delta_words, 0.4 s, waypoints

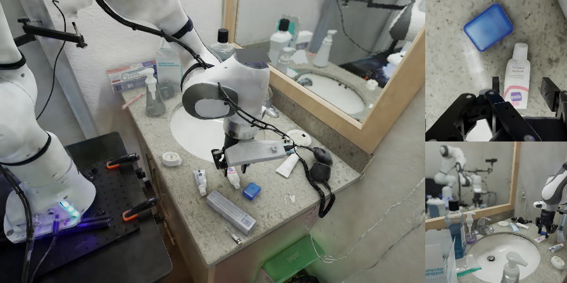R 79 533 430, 0 100 0, -97 0 -23, 52. Camera 570, 2 69 72, 100 -3 0

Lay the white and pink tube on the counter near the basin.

R down 20 tipaway 0 close 1
